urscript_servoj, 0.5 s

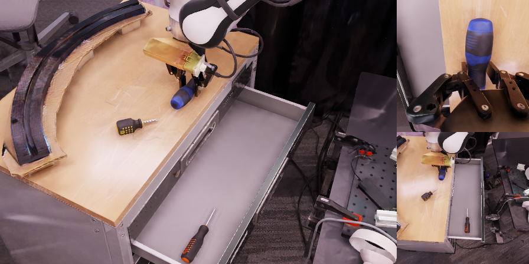R joints 14 22 -14 -117 9 138 90, 595 6 20, -1 1 -100, 99 -11 -1, 36. Camera 199 846 827, 28 -63 -72, -91 -41 0
servoj([0.2374, 0.3867, -0.2375, -2.0447, 0.1558, 2.4089, 1.5731])
rq_move(145)

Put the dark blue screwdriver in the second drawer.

servoj([0.2445, 0.2909, -0.2516, -2.0310, 0.1232, 2.3069, 1.5937])
rq_move(255)
